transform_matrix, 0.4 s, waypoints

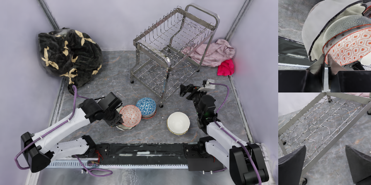R 323 -242 159, 99 12 -8, 8 -93 -36, 78. L 124 132 137, 26 -21 -94, 59 -74 32, 4. Camera -170 9 954, 50 3 -87, 1 -100 -3
right matrix: 0.113 0.082 0.990 0.323 -0.345 -0.931 0.117 -0.242 0.932 -0.355 -0.077 0.159; gripper: 0.078
left matrix: 0.764 0.591 0.260 0.124 0.641 -0.739 -0.206 0.132 0.071 0.324 -0.943 0.137; gripper: 0.004

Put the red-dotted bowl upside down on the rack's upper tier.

right matrix: 0.344 0.087 0.935 0.293 -0.528 -0.806 0.269 -0.204 0.777 -0.586 -0.231 0.185
left matrix: 0.775 0.555 0.303 0.125 0.626 -0.740 -0.246 0.128 0.088 0.380 -0.921 0.212; gripper: 0.000
